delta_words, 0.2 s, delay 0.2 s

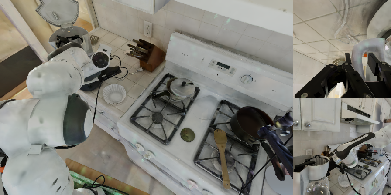R -294 660 713, -28 67 69, -87 13 -48, 35. Camera 779, 0 83 55, 100 0 0

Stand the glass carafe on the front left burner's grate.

R down 2 away 13 cw 1 tipleft 1 close 1
